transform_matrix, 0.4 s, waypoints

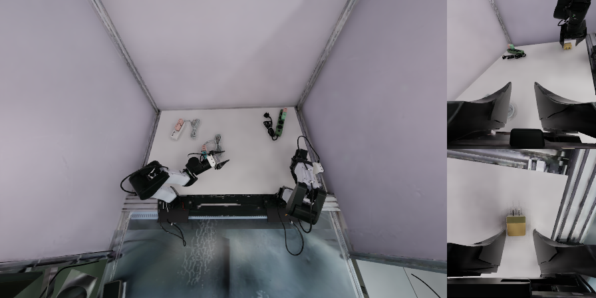R 138 -428 35, 3 -55 -83, -99 -11 4, 59. L 224 9 169, 44 -90 7, -84 -44 -31, 47. Camera -190 -9 958, 50 3 -86, 0 -100 -4
right matrix: 0.112 -0.993 0.031 0.138 -0.826 -0.110 -0.553 -0.428 0.553 0.037 -0.832 0.035; gripper: 0.059
left matrix: -0.308 -0.844 0.439 0.224 -0.074 -0.439 -0.895 0.009 0.948 -0.309 0.073 0.169; gripper: 0.047

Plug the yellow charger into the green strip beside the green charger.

right matrix: 0.097 -0.994 0.053 0.145 -0.820 -0.110 -0.562 -0.431 0.565 0.011 -0.825 0.028; gripper: 0.060
left matrix: -0.309 -0.843 0.440 0.224 -0.075 -0.439 -0.895 0.009 0.948 -0.310 0.073 0.169; gripper: 0.048
